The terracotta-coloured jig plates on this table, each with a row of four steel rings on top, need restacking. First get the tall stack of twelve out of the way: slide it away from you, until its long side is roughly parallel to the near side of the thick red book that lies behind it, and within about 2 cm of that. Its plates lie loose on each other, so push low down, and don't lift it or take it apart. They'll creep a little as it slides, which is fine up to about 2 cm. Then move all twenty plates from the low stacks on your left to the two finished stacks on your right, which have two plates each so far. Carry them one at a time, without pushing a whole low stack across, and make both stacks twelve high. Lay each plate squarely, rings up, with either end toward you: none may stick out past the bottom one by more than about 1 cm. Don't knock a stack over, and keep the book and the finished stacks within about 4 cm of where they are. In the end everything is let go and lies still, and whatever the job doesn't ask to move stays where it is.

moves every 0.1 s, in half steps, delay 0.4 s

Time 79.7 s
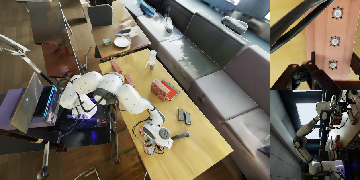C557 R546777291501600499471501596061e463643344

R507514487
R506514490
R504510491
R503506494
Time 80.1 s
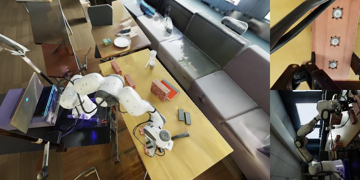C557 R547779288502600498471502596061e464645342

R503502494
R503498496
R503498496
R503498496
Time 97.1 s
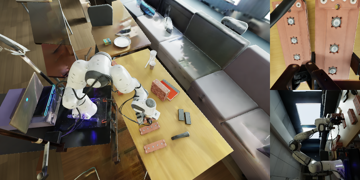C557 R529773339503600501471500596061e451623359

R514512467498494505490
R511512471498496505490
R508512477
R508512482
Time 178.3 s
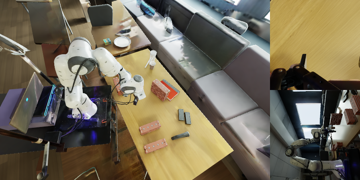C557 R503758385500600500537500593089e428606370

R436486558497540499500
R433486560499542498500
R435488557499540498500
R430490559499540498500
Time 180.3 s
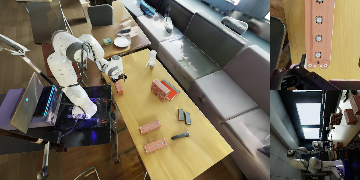C557 R459759436499600500592501539089e413603383

R481510511
R484510509
R486512508
R486514508
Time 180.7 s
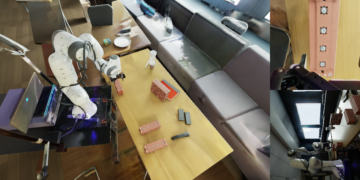C557 R455761440500600501592500538089e413604385

R484516509
R486516508
R488512507
R492508507
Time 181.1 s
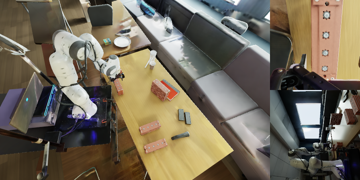C557 R453762441500600501593500538089e413604387

R496504505
R496502505
R496500505
R495502503
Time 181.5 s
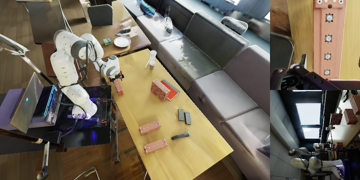C557 R452764441500600501593500538089e414605388

R497502502
hold
hold
hold
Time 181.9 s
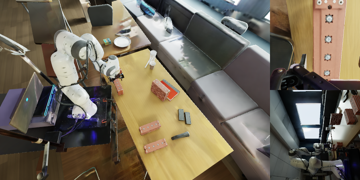C557 R452764442500600501593500537089e414605388

hold
hold
R501518497498496501500
R501536497498494501500
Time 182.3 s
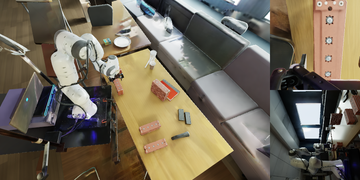C557 R452764442500600500593500536089e414605389

R501556497498494501500
R503570498
R504562500
R505550502
R505528504
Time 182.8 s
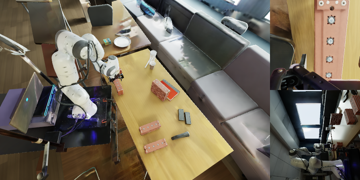C557 R451767442500600499592501538089e416607391

R506512506
R506502506
R506498503
R505498502
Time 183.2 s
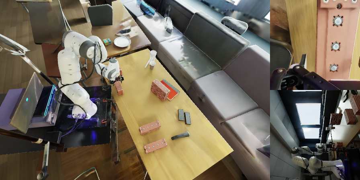C557 R451775441499600498592502539089e420611397

R504498500
R502500499502500499460
R502500499502498499460
R499500498502498499460
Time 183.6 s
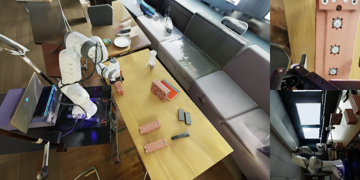C557 R451776442499600499592501539089e421612398

R498500497500498500460
R497500495500500500460
R500500496500500500460
R500500496500500500460
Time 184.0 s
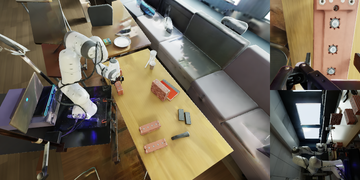C557 R452775442500600499592500539067e421612398

R500500496500500500460
hold
hold
hold
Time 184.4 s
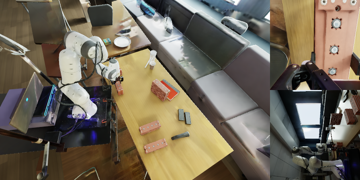C557 R452775442500600499592500539061e421612397

hold
R500484496
R500468496
R519452480
R538438465
R556436448498496501490
R566438434499492503490
R566446429499490503490
R563454428499486503490
R559460428499484503490
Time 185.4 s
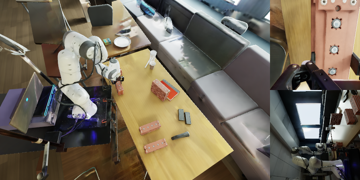C557 R456772439501600500592499539061e421610394

R558464431499482503490
R557466429499480503490
R557466429500478504490
R557468429500478504490
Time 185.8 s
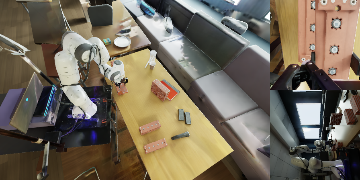C557 R467767428501600500590499544061e422607386

R557468429500476504490
R558470431500474504490
R561470432500474504490
R561472432500472504490
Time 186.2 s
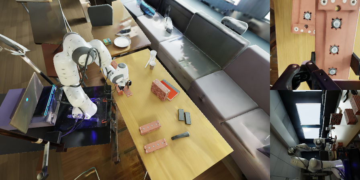C557 R477765417501600500585499553061e423606381

R562472431500472504490
R561474432500470504490
R560476430500470504490
R560478430500470504490
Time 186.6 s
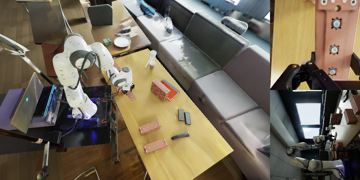C557 R486763405501600499577499564061e425606376

R560480430500468504490
R560482430502468503490
R560486428502468503490
R560490428501468506490
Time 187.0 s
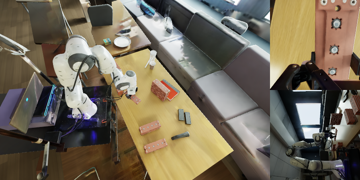C557 R494762393502600499567500574061e427606372

R560492428501468506490
R560492428501466506490
R560494428503466505490
R559494428503466505490
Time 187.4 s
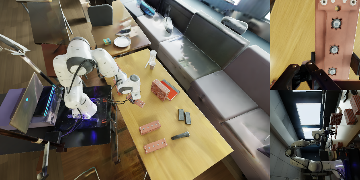C557 R501760382502600499556500583061e428606368

R559494428503468505490
R557494429503468505490
R557494429503468505490
R557496429505468504490
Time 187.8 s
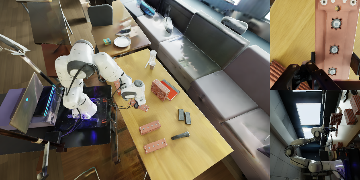C557 R510760367502600498539501592061e432608363

R557496429505468504490
R557498429506468506490
R557498429506468506490
R558498431507468505490
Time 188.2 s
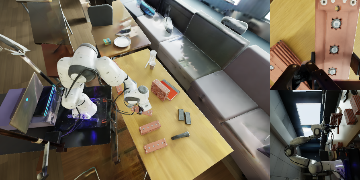C557 R517759354502600497524502597061e436610359

R557498429506470503490
R557498429506470503490
R554500429506472503490
R554500429506472503490
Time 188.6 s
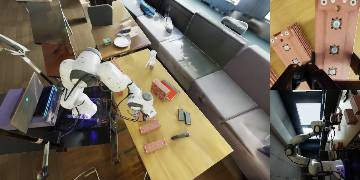C557 R523760340502600497509503600061e439613354

R553500427506472503490
R555502426506474503490
R554502424506476503490
R554504424508476502490
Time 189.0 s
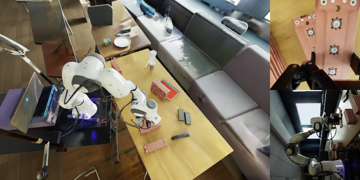C557 R529760327502600496495504600061e443616348

R551506423508476502490
R550508422508478502490
R550508422508480502490
R550510424508482502490
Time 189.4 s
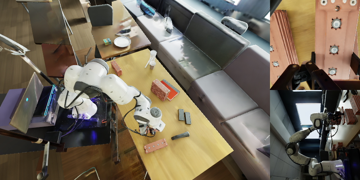C557 R534761313501600496483504598061e446621342

R542506452508486502490
R538508458507492501490
R536506466507494501490
R533506468507496501490
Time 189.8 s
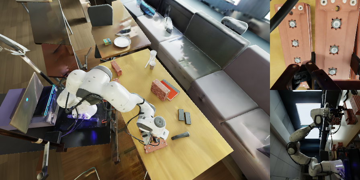C557 R538763299501600496473504596061e449626336

R529502475507496501490
R525504479507496501490
R523504483507498501490
R521502488507498501490
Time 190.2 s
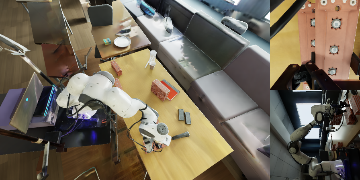C557 R541765292501600496471504596061e451631332

R521502488507498501490
R519500494507498501490
R518502495507498501490
R517504497507498501490
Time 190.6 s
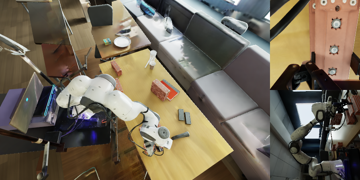C557 R542767288501600496471504596061e453634330

R515504498507498501490
R514500501507498501490
R515496503507498501490
R516492505507498501490
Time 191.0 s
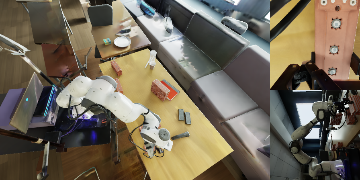C557 R542768286500600496471504596061e453635329

R515490506507498501490
R513490507507498501490
R513490507507498501490
R513492507506498499490
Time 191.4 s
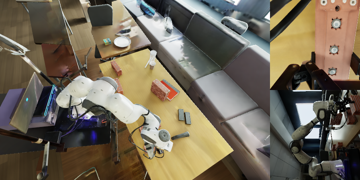C557 R543770285500600496471503596061e454637329

R510496506506500499490
R506500506
R502502503
hold
